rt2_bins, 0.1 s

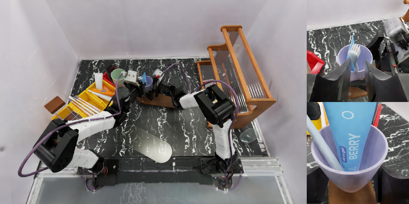R 413 70 111, 40 91 -5, 92 -40 0, 71. L 375 79 208, 93 -37 -4, -36 -92 12, 19. Camera -123 11 849, 51 2 -86, 0 -100 -2

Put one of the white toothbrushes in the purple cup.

0 128 128 128 128 128 128 169 127 129 129 129 129 128 199
